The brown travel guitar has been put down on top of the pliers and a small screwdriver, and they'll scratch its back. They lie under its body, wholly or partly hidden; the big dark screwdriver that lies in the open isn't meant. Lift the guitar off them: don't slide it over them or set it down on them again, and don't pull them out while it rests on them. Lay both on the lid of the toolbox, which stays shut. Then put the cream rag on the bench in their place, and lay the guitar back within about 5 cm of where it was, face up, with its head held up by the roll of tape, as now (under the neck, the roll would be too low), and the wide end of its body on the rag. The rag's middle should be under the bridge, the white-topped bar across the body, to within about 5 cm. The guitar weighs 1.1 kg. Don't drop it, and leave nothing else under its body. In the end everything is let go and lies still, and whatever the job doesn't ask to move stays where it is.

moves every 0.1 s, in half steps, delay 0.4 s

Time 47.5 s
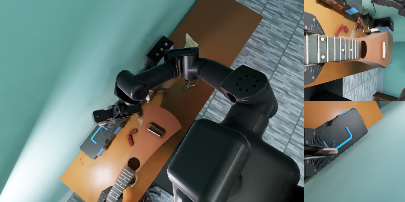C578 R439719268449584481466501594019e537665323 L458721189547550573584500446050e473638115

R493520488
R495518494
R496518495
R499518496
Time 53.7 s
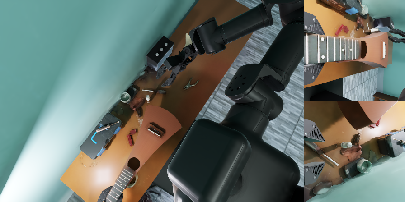C578 R512722325454583469444499583044e607609345 L458721189547550573584500446050e473638115

R574542509
R549528505
R548528506502498499500
R553530507501494502500
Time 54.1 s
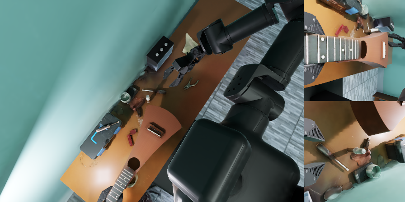C578 R522728326455583468442499581046e607606344 L458721189547550573584500446050e473638115

R572540508
R546528505
R542526503499498498505
R542524503500496500505
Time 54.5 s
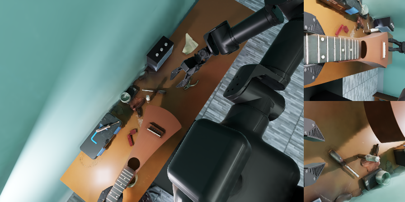C578 R532733327456583467440499580046e608606344 L458721189547550573584500446050e473638115

R549528505
R537522502
R528518501499498498500
R523514500
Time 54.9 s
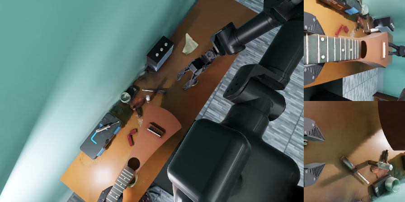C578 R542739328456583466438500579048e608608344 L458721189547550573584500446050e473638115

R520512503
R517510502
R514510502500498500500
R510508500
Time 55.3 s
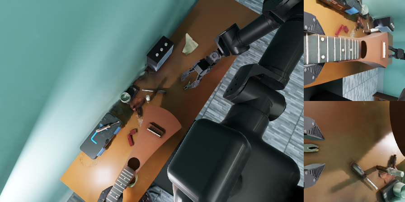C578 R549743329458584466437500578050e608610344 L458721189547550573584500446050e473638115

R510508500
R511508502
R511508502
R506504501
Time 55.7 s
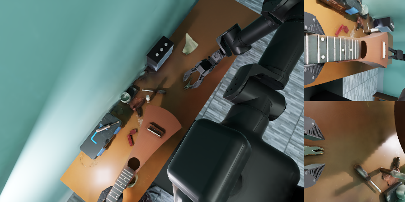C578 R552744329458584465437500577050e608611344 L458721189547550573584500446050e473638115

hold
hold
hold
R497526500
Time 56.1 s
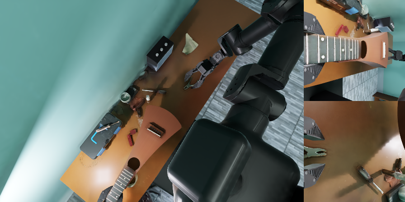C578 R554746329458584465437500577050e608612344 L458721189547550573584500446050e473638115

R493552498
R492560496
R493556498
R498532501
R498512501500500500460
R500502503500500500460
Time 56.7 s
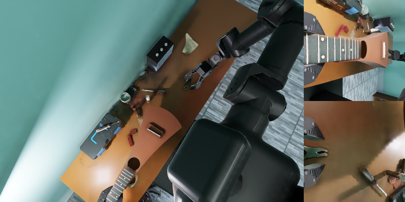C578 R554752329458584465436501577050e608618344 L458721189547550573584500446050e473638115

R503502500502500499460
R509502498500498497476
R508500501500498497482
R507500500500500497482
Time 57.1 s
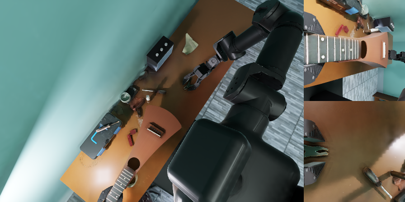C578 R552757329457583465437500577034e607624344 L458721189547550573584500446050e473638115

R504502502500500500482
R500482500
R496464501
R491450502
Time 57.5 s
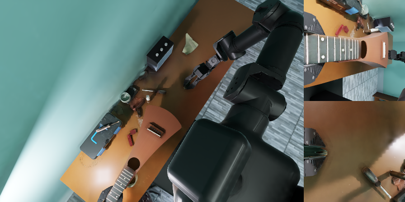C578 R553757329458584465436500577019e607623344 L458721189547550573584500446050e473638115

R487446502
R488464501
R492486503
R496498501
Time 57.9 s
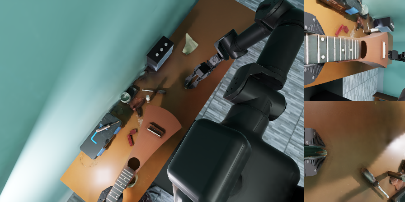C578 R553752328458584465436501577019e608619345 L458721189547550573584500446050e473638115

R494498502
R495498504
R494498502
R496498501
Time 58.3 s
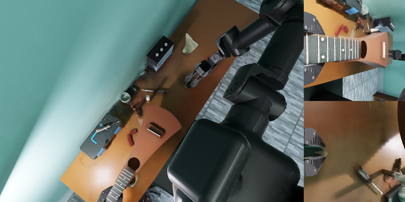C578 R552747328458584465436500577019e608614344 L458721189547550573584500446050e473638115

hold
hold
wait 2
R475484497500504497490
R450470493500508497490
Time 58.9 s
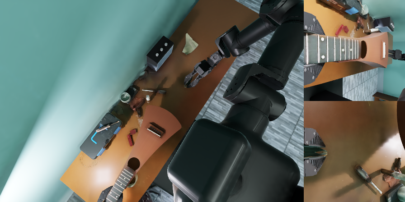C578 R552747329458584465436500577019e608613344 L458721189547550573584500446050e473638115

R418450487503510500490
R409442486503512498490
R398434485502512499490
R398434485503512500490
R397436483503512500490
R397436483502512499490
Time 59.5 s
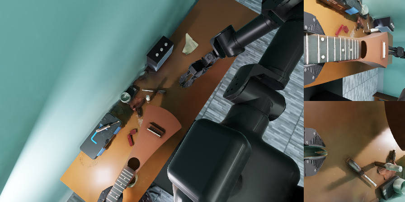C578 R541741327458585469442501581019e608609344 L458721189547550573584500446050e473638115

R393434481503512500490
R391434480504510502490
R392434474501510502490
R391432472501512502490
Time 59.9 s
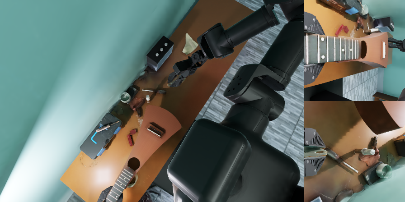C578 R523729325458587474451502587019e607607344 L458721189547550573584500446050e473638115

R404440473502510503490
R418448472502508503490
R429456473501508502490
R449468483e454564500
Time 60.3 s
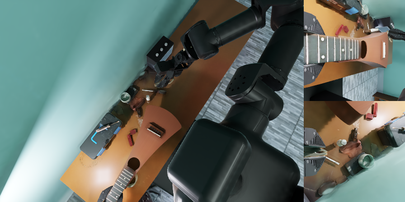C578 R504718321459589480459502591019e602617347 L458721189547550573584500446050e473638115

R451472479501506502490e445566494
R451478472502510499490
R434468457500510500490
R456478476500506500490
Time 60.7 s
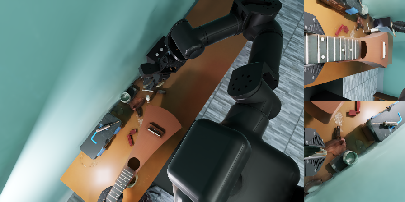C578 R490709315458589483465501594019e591633349 L458721189547550573584500446050e473638115

R457488467
R454496462500504500490e438510494
R443494445e426510491
R465496471
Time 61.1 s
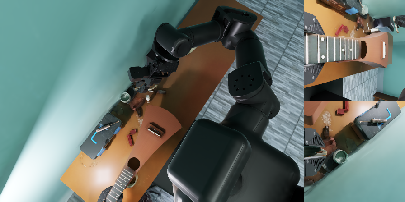C578 R481704310458590487471500596019e577644348 L458721189547550573584500446050e473638115

R465502467500500503490
R457510457
R451514439497498502490
R469508463
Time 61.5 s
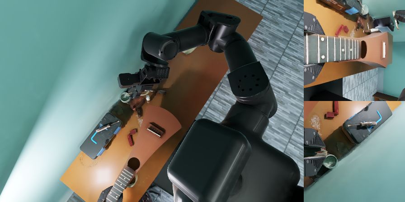C578 R472703303457589487473500596019e565647346 L458721189547550573584500446050e473638115

R471512465e466504488
R462518456501500502490e455510481
R455522441
R472514463
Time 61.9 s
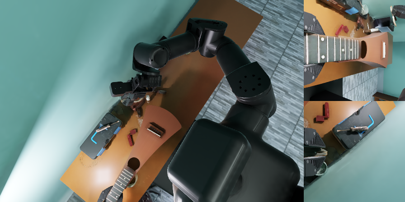C578 R464704294455589487472501596019e556651343 L458721189547550573584500446050e473638115

R472514463498498501490
R460520457498500504490
R457524440
R477518460
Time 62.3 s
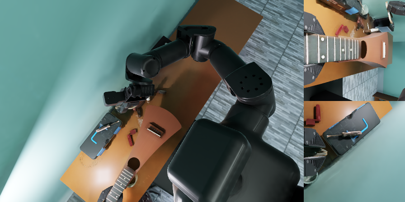C578 R457707286455588487472500596019e547653339 L458721189547550573584500446050e473638115

R474518462501498502490
R462520456
R457524437497498502490
R474516462
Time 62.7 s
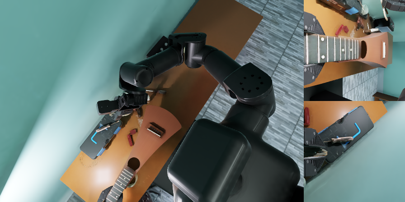C578 R450710277453587485472501596019e541656333 L458721189547550573584500446050e473638115

R476516465
R465522454501500502490
R457524437500498503490
R475516461
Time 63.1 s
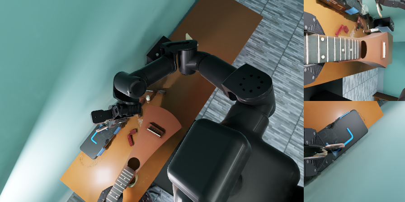C578 R443713269451586485471500596019e534659327 L458721189547550573584500446050e473638115

R473516465498498501490
R460520457
R458524442500498503490
R458528449
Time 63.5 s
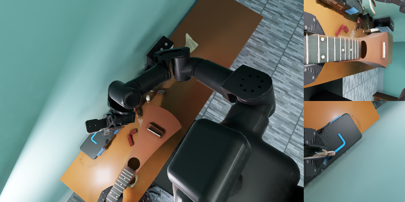C578 R436717260450585484471500596019e528660320 L458721189547550573584500446050e473638115

R464534459
R475524474
R481524482
R480524487
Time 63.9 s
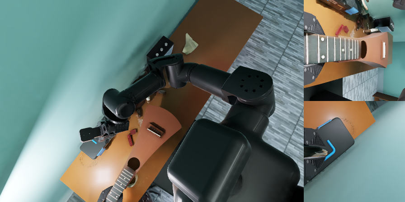C578 R428720252449584483470500595019e523661313 L458721189547550573584500446050e473638115

R482524489
R487518492
R491516494e492490499
R492514496e491490502
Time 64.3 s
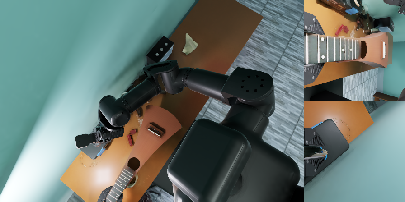C578 R423725247449584483470500595019e519660307 L458721189547550573584500446050e473638115

R492512499
R492512496
R494512495
R495512496
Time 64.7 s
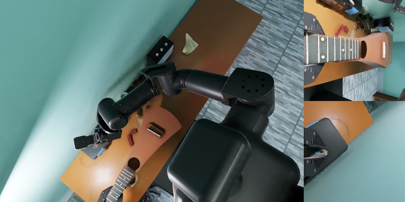C578 R421729245449584483470501595019e517659304 L458721189547550573584500446050e473638115

R493510498
R496506498501500502522
R499504498500500503522e498492507
R502504499500500500519e498492507
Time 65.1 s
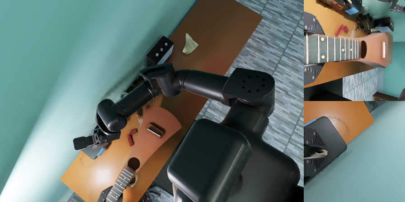C578 R419731244449584483470500595019e516659303 L458721189547550573584500446050e473638115

R500504507503500500508
R501502504
hold
hold
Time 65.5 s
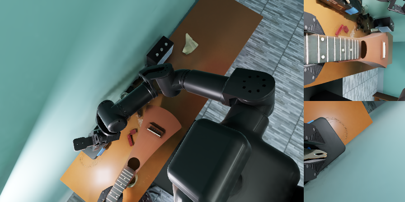C578 R418732243448584483470501595035e515658303 L458721189547550573584500446050e473638115

hold
hold
hold
hold
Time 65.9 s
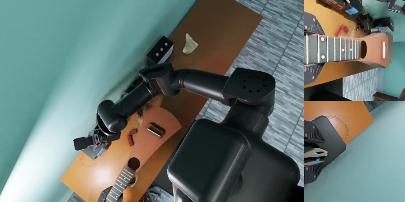C578 R418732244448584483470500595039e515658304 L458721189547550573584500446050e473638115

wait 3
R500470500
R501440502
R517420525502496499500
R539420548503492498500
R546446560505492496500
R545466556503494498500
R547478552505494496500
R528484534
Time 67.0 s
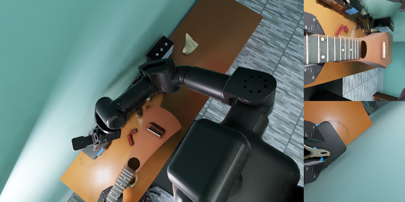C578 R423722247450585483468500595039e516655308 L458721189547550573584500446050e473638115

R527482532502496499500
R542480541502494496500
R546480558505494496500
R525484536
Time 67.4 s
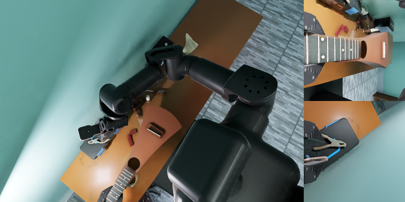C578 R433716257454587483464498593039e521653319 L458721189547550573584500446050e473638115

R528484534503496498500
R540482540502494496500
R545478556505494496500
R528484537
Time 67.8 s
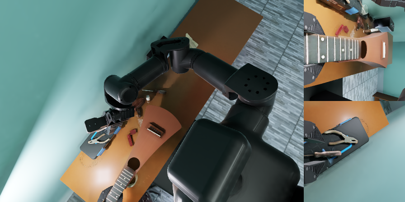C578 R441714265457589483460498592039e526651326 L458721189547550573584500446050e473638115

R527484532502496499500
R540482540503494498500
R548478556505494496500
R528482534
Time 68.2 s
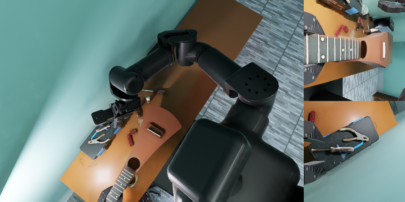C578 R449711273460590484457497590039e532648333 L458721189547550573584500446050e473638115

R527484535503496498500
R540482540503494498500e533462533
R547478555505494496500e546452540
R529486538504496499500
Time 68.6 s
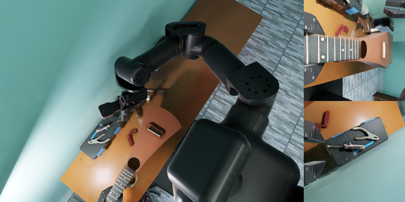C578 R457709280464592484453497588039e538645339 L458721189547550573584500446050e473638115

R529488535504496499500
R543488543504494495500
R549486558506494495500
R525488536e533462520
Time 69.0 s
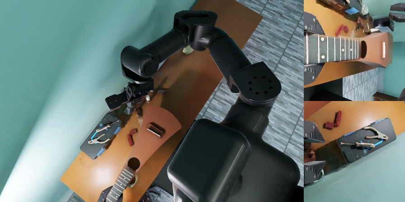C578 R465706288466593484450497586039e545639344 L458721189547550573584500446050e473638115

R528492534503496498500e537462519
R541494547505494496500
R550494560505494496500
R532494536
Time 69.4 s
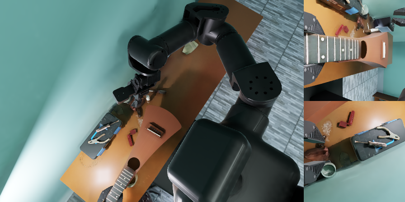C578 R474704295470594485447496584039e552635348 L458721189547550573584500446050e473638115

R531498537503496498500
R543502543505494496500e552472508
R551504557505496496500e567466509
R532500536
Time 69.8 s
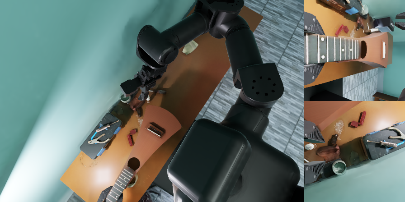C578 R482704304473595486443496582039e562629351 L458721189547550573584500446050e473638115

R532504536503498498500
R540510543505494496500
R551514557505494496500
R533508533
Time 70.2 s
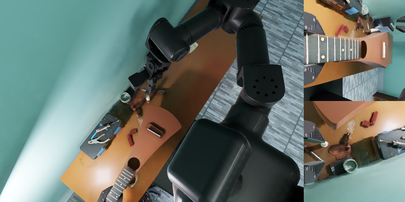C578 R490704312476596487440496580039e572625353 L458721189547550573584500446050e473638115

R534512535502498496505
R539516541502496496505
R551520554504496495500
R534514532
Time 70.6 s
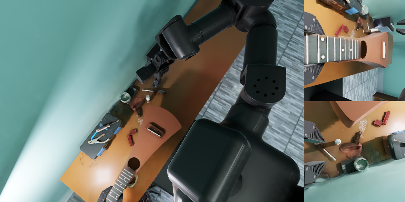C578 R497706320478597488437496578039e582622352 L458721189547550573584500446050e473638115

R534518532502498496500
R540522540503496498500
R554528552504496495500
R537518532
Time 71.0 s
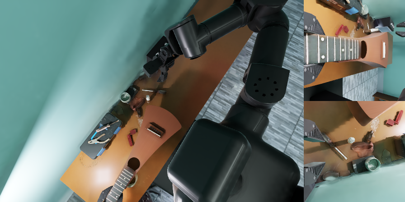C578 R505709328481598489435496576044e592620351 L458721189547550573584500446050e473638115

R534518535502498496500
R540522543502496496500
R554528554502498493500
R535518533
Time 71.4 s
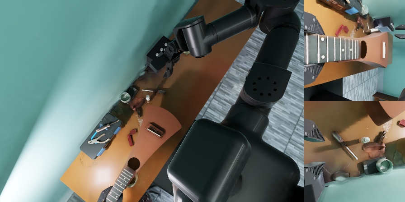C578 R512713336483598490432496574044e600619348 L458721189547550573584500446050e473638115

R534518535502498496506
R541522544503494498506
R554528557504498495505
R537518535
